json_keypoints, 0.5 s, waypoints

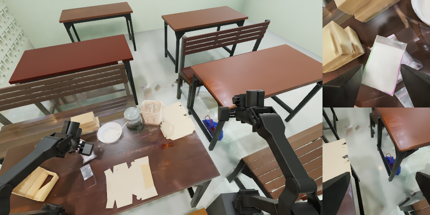R 354 -407 275, 76 -1 -65, -2 -100 -1, 86. L 313 380 131, 48 25 -84, -14 -93 -35, 48. Camera -111 -55 854, 67 -2 -75, -6 -100 -3
{"right": {"points": [262.7, -405.0, 352.8, 355.6, -353.6, 275.7, 353.0, -459.6, 274.7]}, "left": {"points": [255.3, 350.2, 232.3, 308.0, 348.4, 119.3, 317.5, 411.0, 142.9]}}

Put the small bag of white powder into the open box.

{"right": {"points": [262.7, -405.1, 352.9, 355.6, -353.7, 275.9, 353.0, -459.7, 275.0]}, "left": {"points": [146.5, 457.5, 247.5, 161.5, 478.9, 125.9, 174.3, 535.8, 155.0]}}
